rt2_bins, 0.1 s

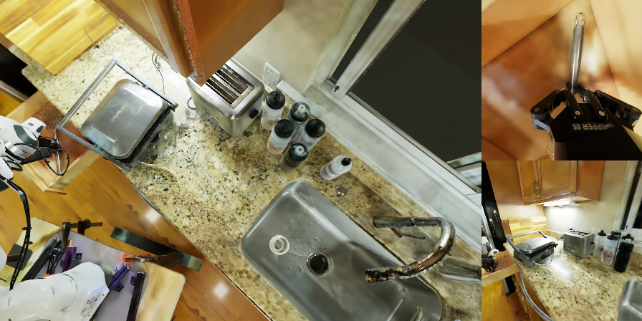R 405 485 -154, -1 -2 -100, -61 79 -1, 21. Camera 388 -459 1001, 23 8 -97, 34 -94 0

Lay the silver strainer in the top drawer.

0 128 128 128 128 128 128 254
